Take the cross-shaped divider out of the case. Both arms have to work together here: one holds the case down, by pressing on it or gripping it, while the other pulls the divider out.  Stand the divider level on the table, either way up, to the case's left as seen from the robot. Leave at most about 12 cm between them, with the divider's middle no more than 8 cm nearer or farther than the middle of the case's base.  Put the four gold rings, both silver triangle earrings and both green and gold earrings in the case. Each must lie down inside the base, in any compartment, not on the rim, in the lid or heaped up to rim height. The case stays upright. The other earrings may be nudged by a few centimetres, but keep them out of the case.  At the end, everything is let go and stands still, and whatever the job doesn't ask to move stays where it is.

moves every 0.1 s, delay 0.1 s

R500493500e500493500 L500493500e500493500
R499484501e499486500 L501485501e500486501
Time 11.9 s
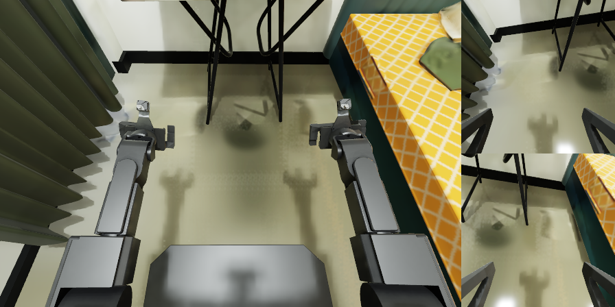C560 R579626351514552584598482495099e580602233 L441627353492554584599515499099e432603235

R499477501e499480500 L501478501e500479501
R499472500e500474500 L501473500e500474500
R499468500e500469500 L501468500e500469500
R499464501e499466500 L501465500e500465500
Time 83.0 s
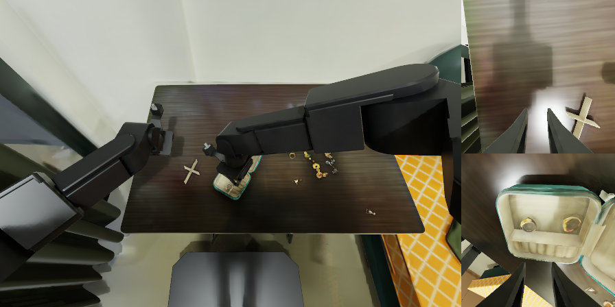C560 R513645310511597477554514583032e568551309 L452639338503593537600500492021e404578262

R522492494502502501500
R523492497502502501500e530497495
R529493503504504501500e535496493
R536493501503507502500
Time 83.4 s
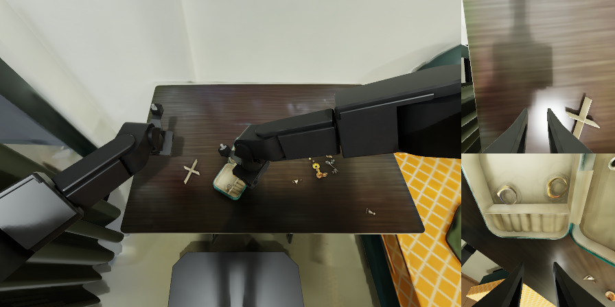C560 R522644310511598481556510582033e578550308 L452639337503593537600500492021e404578262

R527496499502505501500
R517494508503504502500
R513492520505504503500
R519490528506506503500
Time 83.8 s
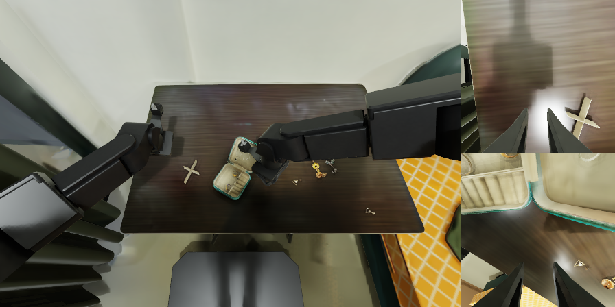C560 R533644312508599485563507578033e590549305 L452639338503593537600500492021e404578262

R519491524505506502500
R515489531505506501500
R511487540507506502500
R515486549508508502500e511491498
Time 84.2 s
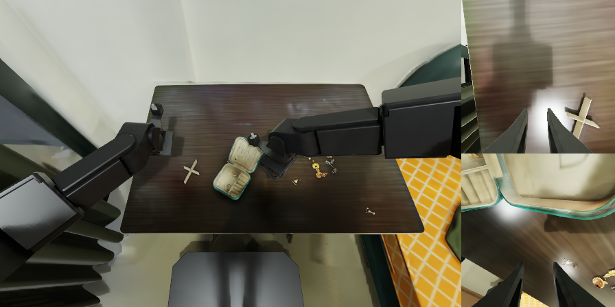C560 R539644319504599489567505574033e595547304 L452639338503593537600500492021e404578262

R514487538506506501500e510494498
R516490536506507501500
R516491536505507502500
R518489543507508502500
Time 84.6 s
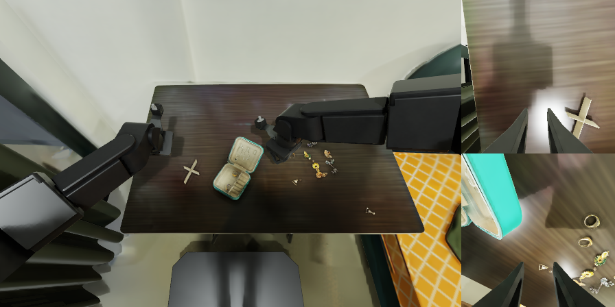C560 R543642331502600495571502570033e597546304 L452639338503593537600500492021e404578262

R516489535506507501500
R515495534503505500500
R512501534502502501500
R514502536502504500500
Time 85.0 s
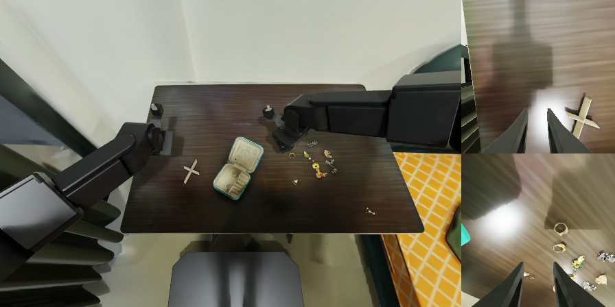C560 R550643342501600499574500567033e596546304 L452639338503593537600500492021e404578262

R504505523502503500500
R498508513502503501500
R496510506e493511499
R496512501
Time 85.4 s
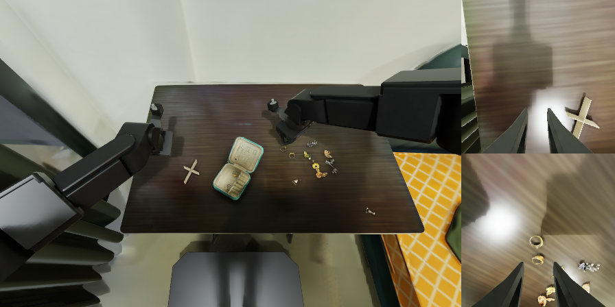C560 R552646348501600501576498566033e593547305 L452639338503593537600500492021e404578262

R496510501
R496505503
R496504504
R497505503
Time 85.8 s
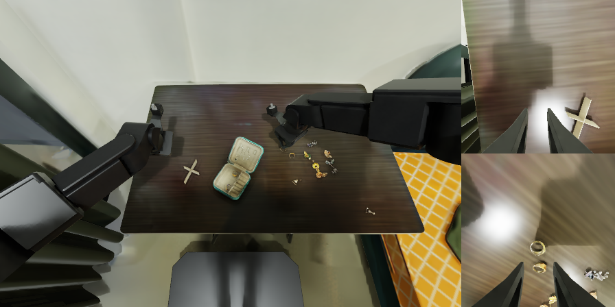C560 R552650347501600500576499565033e591551304 L452639338503593537600500492021e404578262

R497506502
R497504502
R497501502
R497499502
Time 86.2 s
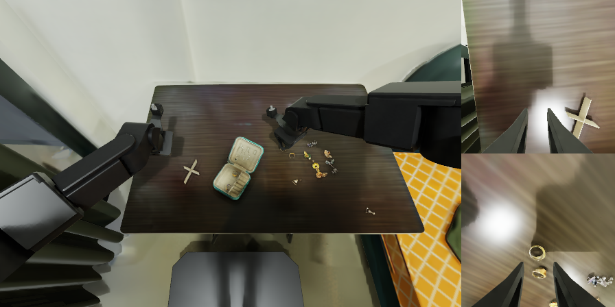C560 R552652347501600500576499565033e590552304 L452639338503593537600500492021e404578262

R496498502
R496499502
R496499501
R498498501
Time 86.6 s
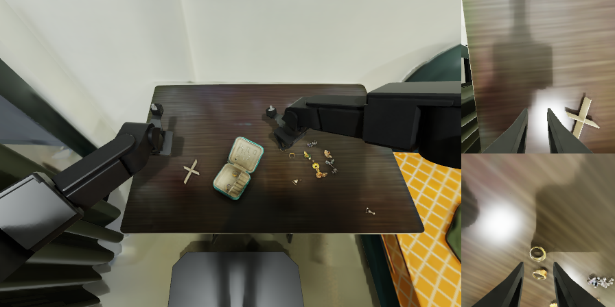C560 R551652348501600500576499565033e590552304 L452639338503593537600500492021e404578262

hold
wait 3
R499504501
R498509502499500501500
R499513501
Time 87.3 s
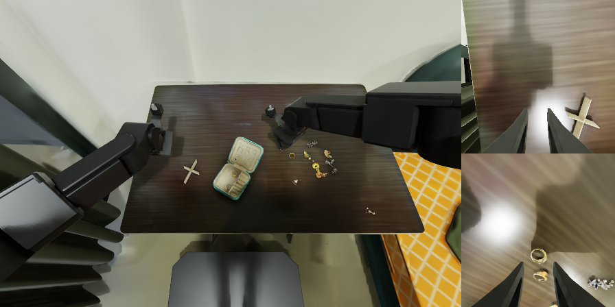C560 R551653348500600500576500566033e589553304 L452639338503593537600500492021e404578262

R500513501
R502510500
R502508501
R501505500
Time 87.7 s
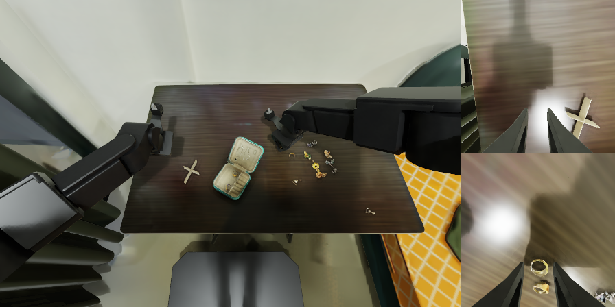C560 R551657348499600500576500565033e586555304 L452639338503593537600500492021e404578262

R500503500
hold
hold
R500501499500500499495
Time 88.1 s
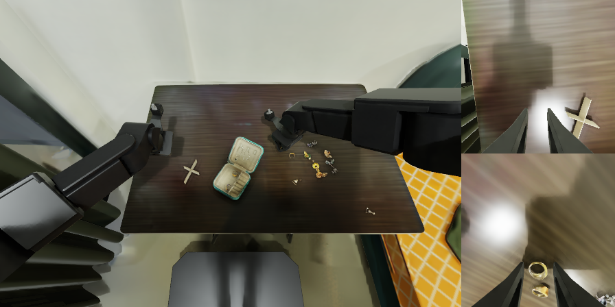C560 R551658349500600500576500565033e585555304 L452639338503593537600500492021e404578262

R499501499500499499495
R499501498500499500492
R500500499500500500492
R501500499500500500492
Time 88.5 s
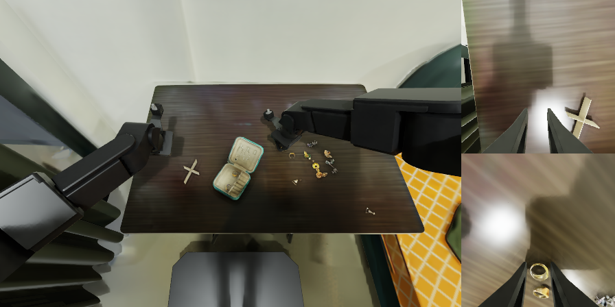C560 R550658349500600500576500565022e585555304 L452639338503593537600500492021e404578262

R501500499500500500492
R501500499500500500492
R501500499500500500492
R501500499500500500495
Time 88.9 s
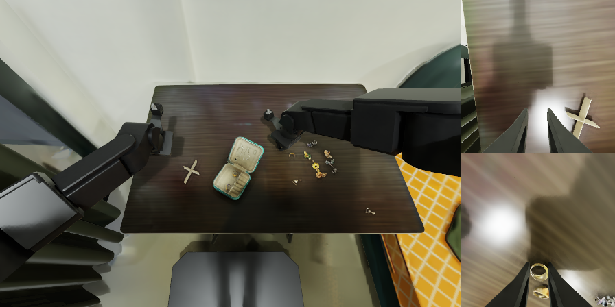C560 R550658349500600500576500565020e585556304 L452639338503593537600500492021e404578262

R501500499500500500506
R501496500
R501492500
R498483500
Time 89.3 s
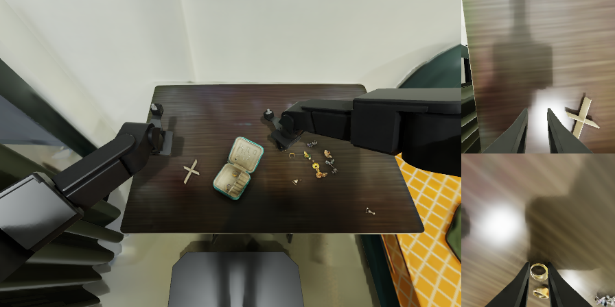C560 R550658348500600500576500565020e586555304 L452639338503593537600500492021e404578262

R500475502
R500464506
R499456510
R496468509
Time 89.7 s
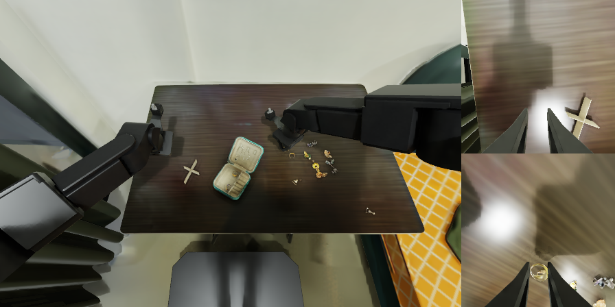C560 R552650346503600499576499565020e590552304 L452639338503593537600500492021e404578262

R494482507e507494499
R495491505
R497493505
R499497501
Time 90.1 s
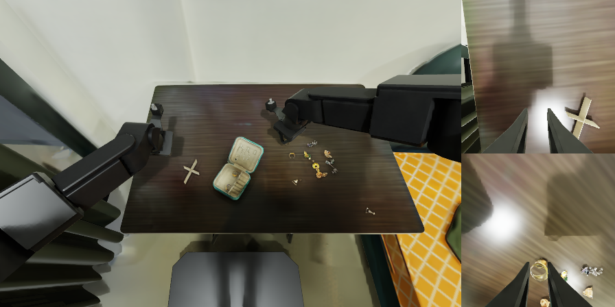C560 R550646348501600500576499565020e593549304 L452639338503593537600500492021e404578262

R500497501
R500497501
R500497501
R500498501
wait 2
R496498491500499501500
R492496482501498502500
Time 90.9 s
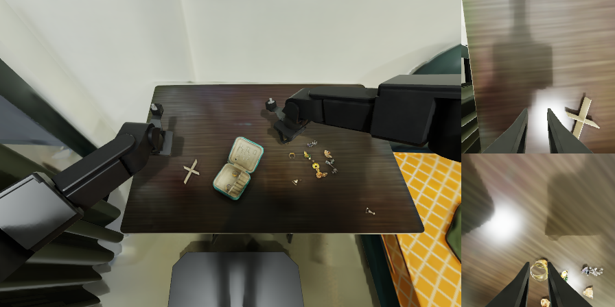C560 R550645348500600501576500565020e595549303 L452639338503593537600500492021e404578262

R487496471501495504500
R483497463500494506500
R482498462500494506500
R482497462500494505500
